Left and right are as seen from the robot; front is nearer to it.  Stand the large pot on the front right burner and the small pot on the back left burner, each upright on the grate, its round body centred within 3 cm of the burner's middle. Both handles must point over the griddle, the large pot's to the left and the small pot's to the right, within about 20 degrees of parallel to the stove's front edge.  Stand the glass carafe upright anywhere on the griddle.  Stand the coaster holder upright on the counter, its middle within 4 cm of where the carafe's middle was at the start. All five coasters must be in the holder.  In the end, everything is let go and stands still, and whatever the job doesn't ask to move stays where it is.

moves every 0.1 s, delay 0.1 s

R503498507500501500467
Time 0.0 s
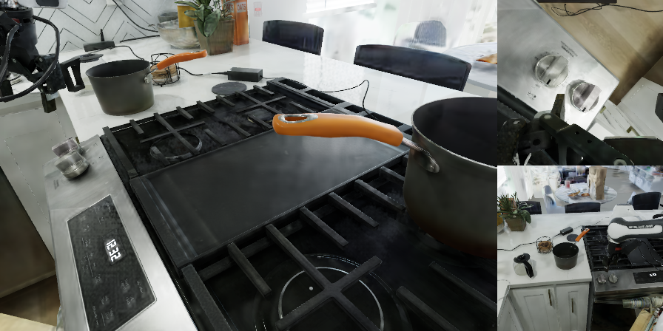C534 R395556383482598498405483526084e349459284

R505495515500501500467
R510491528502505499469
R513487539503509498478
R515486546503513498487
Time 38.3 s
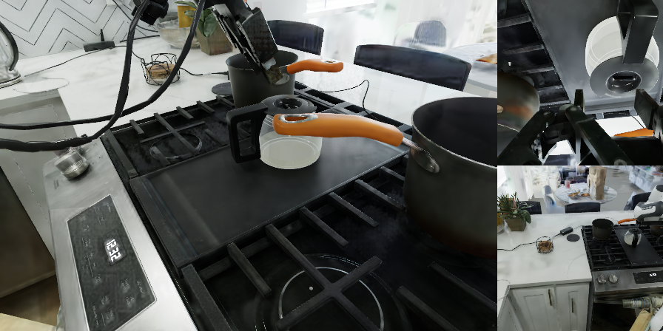C534 R507538361545589512467503594051e369460312

R539490487498496500500
R541491487498496500500
R542493487498495499500
R543494487498495499500
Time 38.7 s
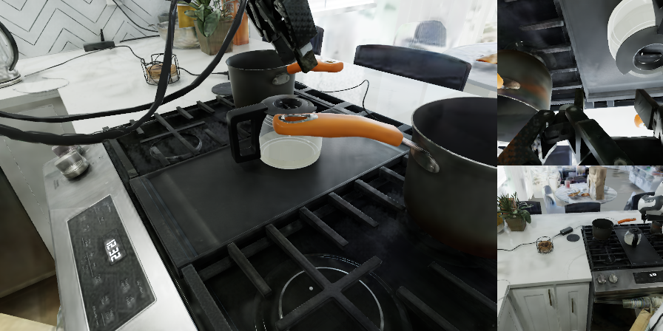C534 R518534355546588513464506593051e374462316

R544497487498495499500
R545498488498495499500
R546501491498495499500
R546503493499495499500
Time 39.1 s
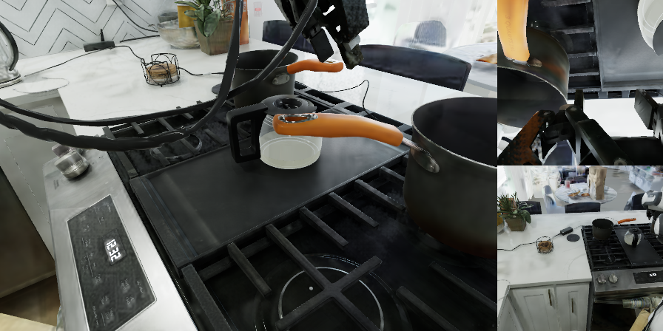C534 R530532349548587512461509592051e381466322

R534503499499496499500
R532505500500496499500
R528505502500496500500
R527505502501496500500
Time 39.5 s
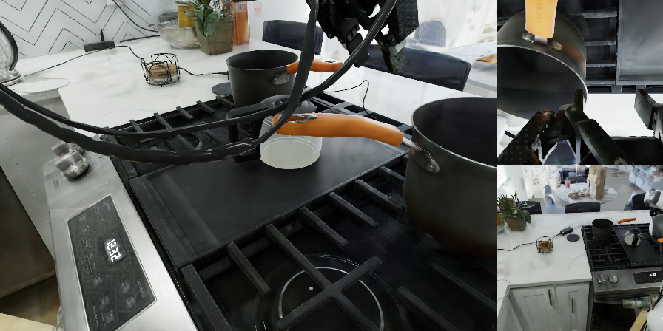C534 R540533345549586511459511590051e389471325

R521503503501496500500
R518504505501497500500
R515505507501497500500
R514505508501497500500
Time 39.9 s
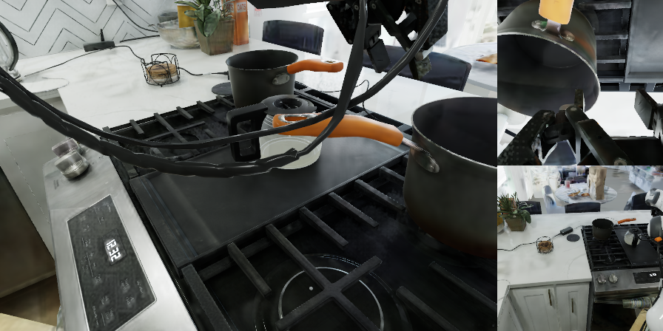C534 R546535344549586511458513590051e395475327

R512506508502497500500
R511506507502497500500
R511505507502497501500
R511504507502497501500
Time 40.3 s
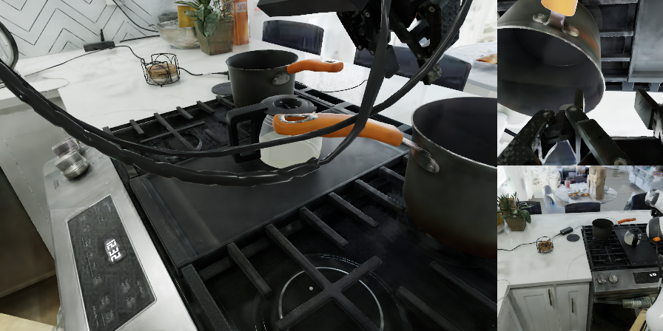C534 R549537343550586511457513590051e397477327

R509503507502497500500
R507502508502497500500
R504501509502498500500
R502500509502498500500
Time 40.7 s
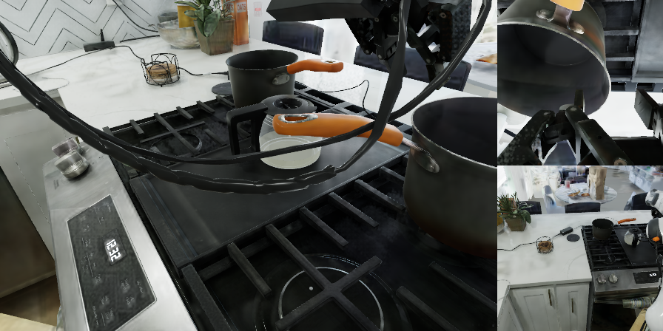C534 R551538343550586511457513589051e400479327

R501499509502498500500
R501499509502498500500
R501500507
R500501505
